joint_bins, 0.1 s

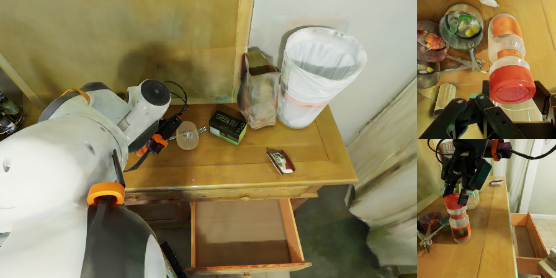R joints 14 0 49 -137 47 148 -90, 208 515 132, -22 45 -86, -90 -43 1, 53. Camera 167 -7 820, 30 43 -85, 81 -58 -1

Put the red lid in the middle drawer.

127 122 127 129 129 122 130 117
